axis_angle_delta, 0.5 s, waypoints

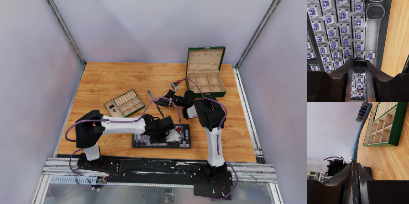R 360 17 97, 13 99 4, 32 -1 -95, 8. L 146 -7 47, 9 -27 -96, -99 -10 -6, 19. Camera -146 -47 954, 50 9 -86, 13 -99 -3

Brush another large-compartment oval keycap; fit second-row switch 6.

right position: 0.0 0.0 0.0; gripper: 0.0
left position: -0.2 0.5 -1.5; rotation: 0.95 0.32 -0.03 2.4; gripper: 0.0
